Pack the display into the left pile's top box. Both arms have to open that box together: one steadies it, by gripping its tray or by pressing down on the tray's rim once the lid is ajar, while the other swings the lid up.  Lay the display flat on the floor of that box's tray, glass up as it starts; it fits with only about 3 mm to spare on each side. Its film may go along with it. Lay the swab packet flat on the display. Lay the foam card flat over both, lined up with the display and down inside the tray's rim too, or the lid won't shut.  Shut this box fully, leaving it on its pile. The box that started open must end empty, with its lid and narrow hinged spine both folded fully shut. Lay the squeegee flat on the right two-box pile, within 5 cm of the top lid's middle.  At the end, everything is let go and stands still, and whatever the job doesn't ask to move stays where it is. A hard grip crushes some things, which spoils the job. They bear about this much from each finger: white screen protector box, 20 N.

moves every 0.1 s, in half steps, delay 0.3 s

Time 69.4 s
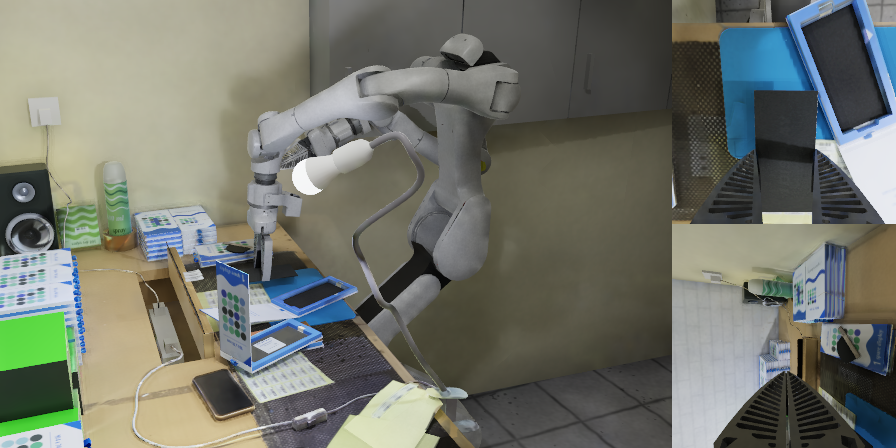C520 R453633750414539467536592515000e603636777 L450686684493600498536501407071e520555662

L519490426499484502500
L511492447499490502500
L511492448499490502500e520490458
L515492437499488504500
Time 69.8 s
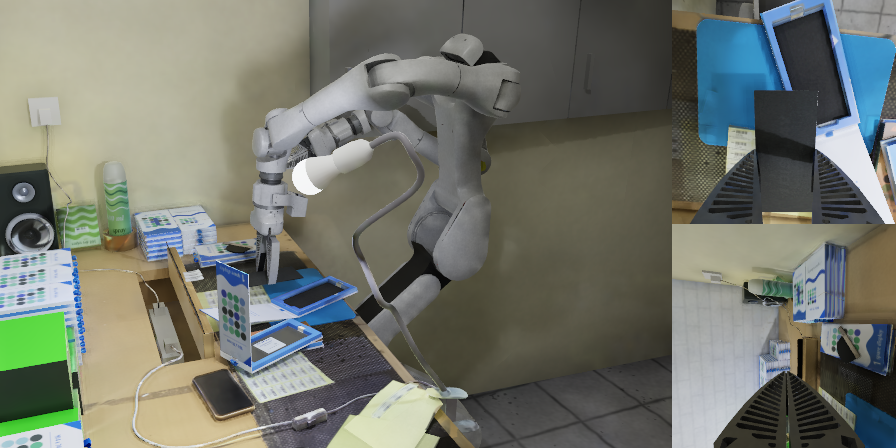C520 R453633750414539467536592515000e603636777 L455683669492600496546500411071e524548651

L520492424499484504500
L511492447499488502500
L511492448499490502500
L517492438499488502500
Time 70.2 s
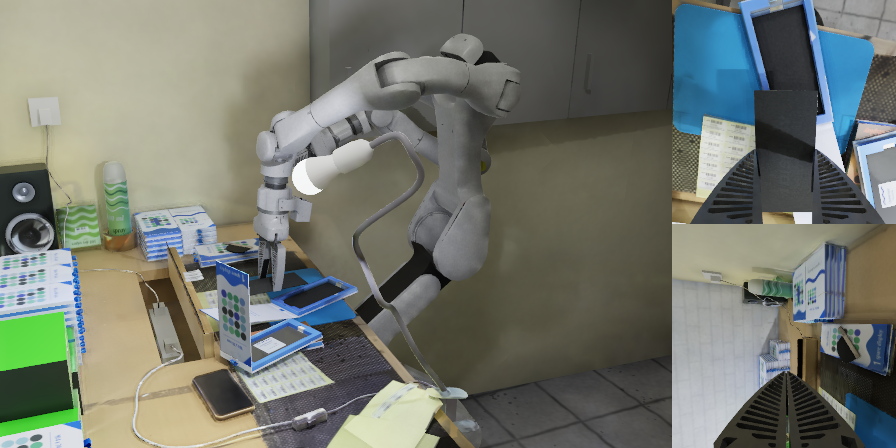C520 R453633750414539467536592515000e603636777 L458682658492600495553500415071e528546643

L519492426499484504500
L509492448499490504500
L511492448499490502500
L515492437499488502500
